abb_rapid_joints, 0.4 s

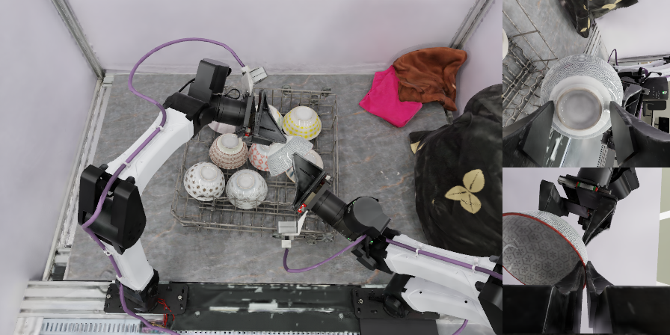R joints 50 62 19 52 -2 -106, 248 -49 287, 60 78 15, -30 4 95, 4. L joints -25 103 90 -29 59 -28, 315 -9 272, -2 -94 -34, -42 -30 86, 61. Camera -143 26 978, 48 2 -88, 2 -100 -2
T_ROB_R: MoveAbsJ [50.1,61.7,18.6,52.0,-1.6,-105.5], vmax, fine, tool0;
T_ROB_R: g_MoveTo 4.0;
T_ROB_L: MoveAbsJ [-25.2,102.5,89.6,-28.9,58.9,-27.9], vmax, fine, tool0;
T_ROB_L: g_MoveTo 60.7;

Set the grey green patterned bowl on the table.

T_ROB_R: MoveAbsJ [50.1,61.5,18.7,52.6,-1.6,-105.3], vmax, fine, tool0;
T_ROB_R: g_MoveTo 0.0;
T_ROB_L: MoveAbsJ [-25.4,102.4,90.3,-29.7,59.4,-26.6], vmax, fine, tool0;
T_ROB_L: g_MoveTo 48.0;
